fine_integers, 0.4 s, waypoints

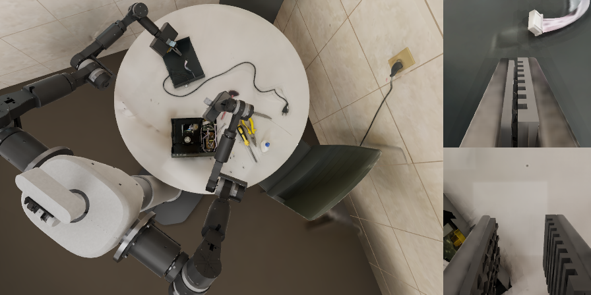R 546 -48 97, 0 38 -92, 100 -1 0, 19. L 699 271 28, 6 -70 -71, -100 -9 0, 1. Camera 298 -293 1338, 10 7 -99, 58 -81 0
54641,-4770,9655,-20137,-20045,-4004,1908,69917,27138,2839,18500,-16939,7574,114

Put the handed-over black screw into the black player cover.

54652,-4760,9664,-20137,-20042,-4011,1838,69920,27142,2687,18498,-16941,7577,1482
